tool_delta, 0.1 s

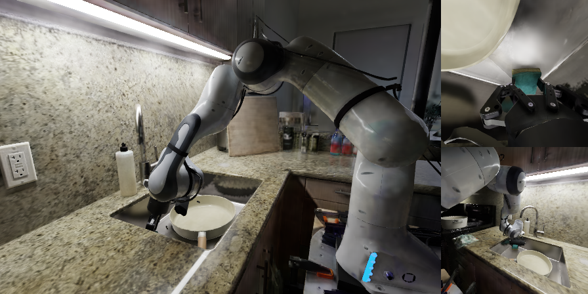R -262 498 673, -31 95 -6, 4 -5 -100, 62. Camera 384, 0 23 97, 100 1 0

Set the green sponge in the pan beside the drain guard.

R526482429511500515460
